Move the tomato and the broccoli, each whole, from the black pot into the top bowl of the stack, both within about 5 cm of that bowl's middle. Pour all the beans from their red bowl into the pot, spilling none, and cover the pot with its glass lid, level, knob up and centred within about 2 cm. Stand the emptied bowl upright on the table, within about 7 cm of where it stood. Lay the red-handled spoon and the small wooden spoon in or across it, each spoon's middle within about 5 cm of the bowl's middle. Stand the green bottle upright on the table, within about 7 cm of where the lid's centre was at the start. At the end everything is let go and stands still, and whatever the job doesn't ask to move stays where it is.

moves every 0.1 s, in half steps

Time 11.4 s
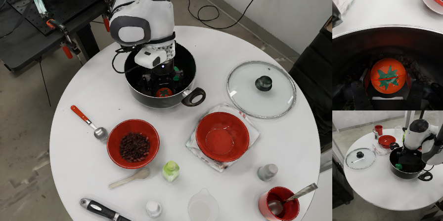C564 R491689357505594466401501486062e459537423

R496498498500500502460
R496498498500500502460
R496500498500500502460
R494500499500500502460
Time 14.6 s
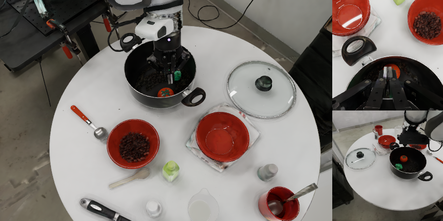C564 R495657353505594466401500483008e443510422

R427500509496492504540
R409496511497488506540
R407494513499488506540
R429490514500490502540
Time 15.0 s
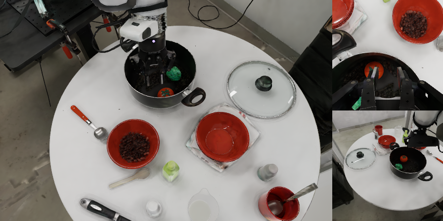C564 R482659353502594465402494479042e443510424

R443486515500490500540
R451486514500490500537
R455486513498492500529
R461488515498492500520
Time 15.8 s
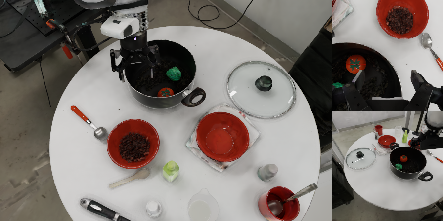C564 R470659354500593464404490475084e443508427

R483490506500494498500
R483490508500494498500
R489490507500494496500
R495490507500494496500
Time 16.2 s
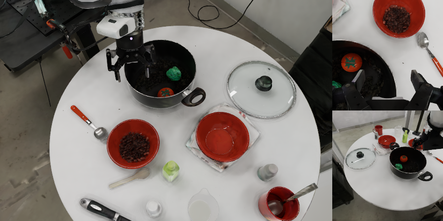C564 R468658354499593464404489474084e444508428

R501490506500496496500
R503492506
R502492504
R502492504
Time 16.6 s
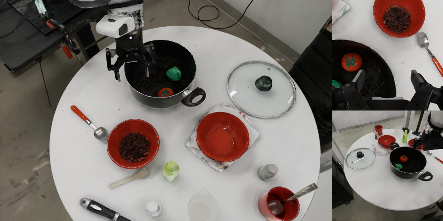C564 R468658355500593464404490474084e444508428

R500494504
R500496502
hold
hold
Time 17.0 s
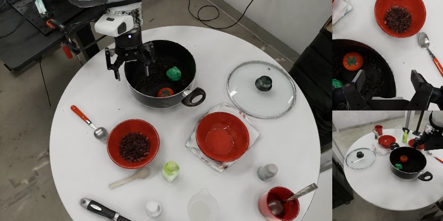C564 R468657355501593464404491473084e444508429

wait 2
R523500507
R546502513
R573506520
R591510520
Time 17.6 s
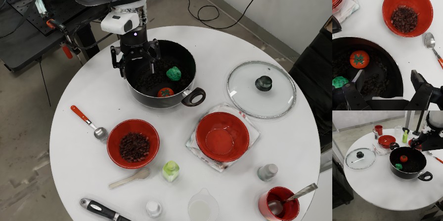C564 R473657358503593465405492470084e444508430

R597512517
R592530511498506502500
R585548506500508502500
R572560500500508502500
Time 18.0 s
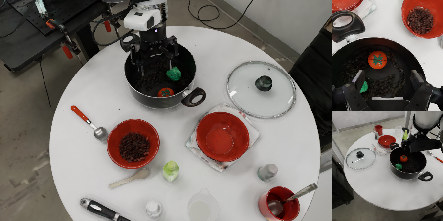C564 R486659361504593464405492469084e446510431

R551586490500508502500
R534604480500508502500
R521608475500508502500
R517608474500508500500
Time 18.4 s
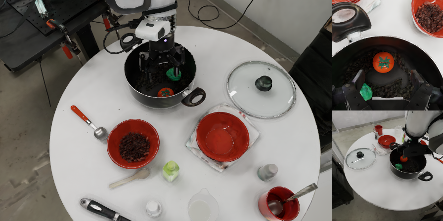C564 R490669360501593464405490469084e452518430

R517600476500508498500
R518590480502508496500
R516578482502506496500
R516566486502506496500
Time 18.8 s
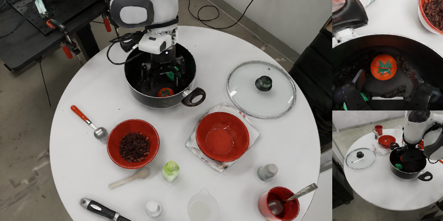C564 R491678358501593464405489470084e457527428

R514556486502506496500
R513550490502508496500
R513548492502508496500
R511548495504508496500
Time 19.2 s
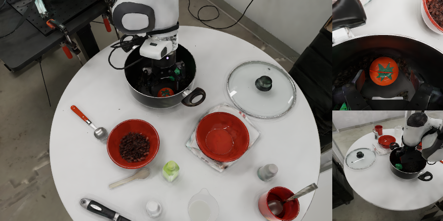C564 R491682357500593463405488470084e459531427

R511548495504508496500
R509548495504508496500
R509540495504508496500
R510534497504506496500
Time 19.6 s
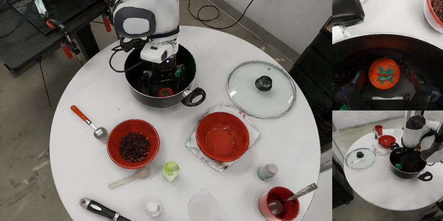C564 R491685356500593463405488470084e459533426

R510530499504506496500
R510528499502506496500
R508526501502506496500
R508526501502506496500
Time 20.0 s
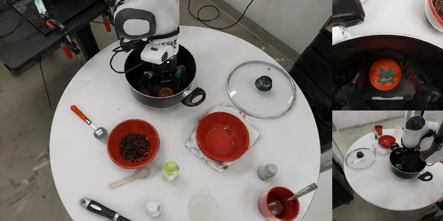C564 R492686356501593463405489470084e460534426

R506524501502506496500
R506518499502504496500
R504510498
hold
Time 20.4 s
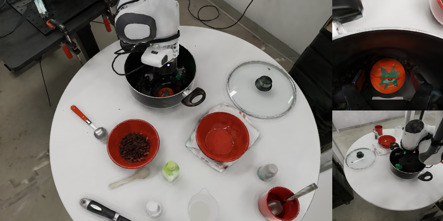C564 R492689356502593464404491472084e460537425

hold
R500494500
R500494502
R498496504
R498496504
R498496504
R498496502
R498496502
R498496502
R498496502
R498496502
R496496502
R496496502
R496496502
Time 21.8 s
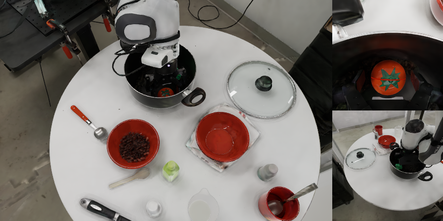C564 R493689356502593464404491472084e460537425

R496498502
R496498502
hold
hold
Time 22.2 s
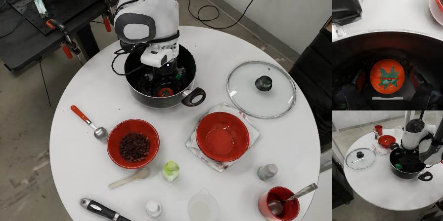C564 R492688356502593464404491473084e460537425

hold
R502500500500500502460
R502500500500500502460
R500500500500500502460
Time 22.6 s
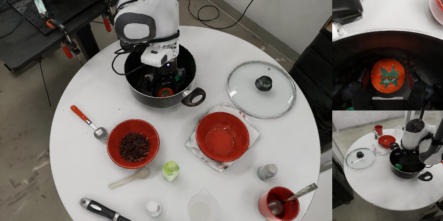C564 R493688357502593464404492472066e460536425

R500500498500500502460
R498500498500500502460
R498502498500500502460
R498502498500500502460
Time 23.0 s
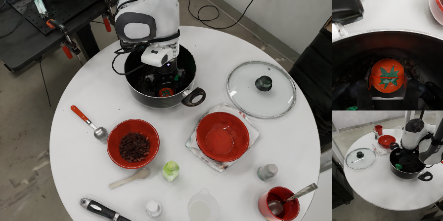C564 R493688357502593464404491472055e460536425

R498502498500500502460
R500502498500500500460
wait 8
R502478504
R503456508
